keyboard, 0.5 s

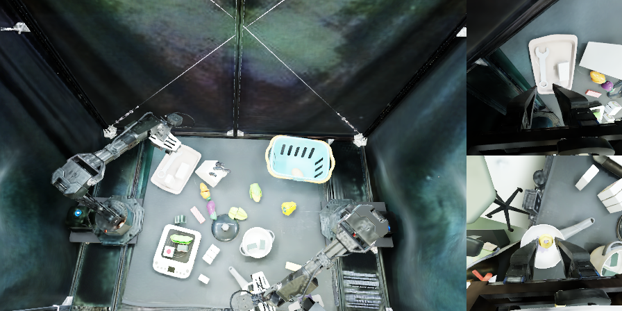R 79 1189 -41, -43 89 -12, -27 0 96, 33. L -270 1121 518, 0 100 0, 87 0 -50, 32. Camera 1248, 1 91 41, 100 -1 0

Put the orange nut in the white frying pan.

R> r1 x33 L> x1
